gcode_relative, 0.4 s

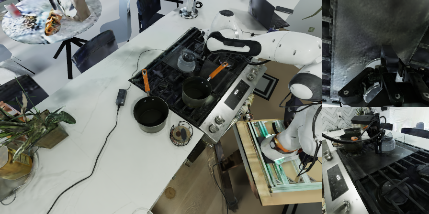R 419 -522 112, 13 -7 -99, 46 89 0, 26. Camera 724 268 893, -2 -51 -86, -100 5 0

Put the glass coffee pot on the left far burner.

G91 G1 X0.4 Y0.0 Z27.6 A0.0 B0.0 C0.0 S0.0
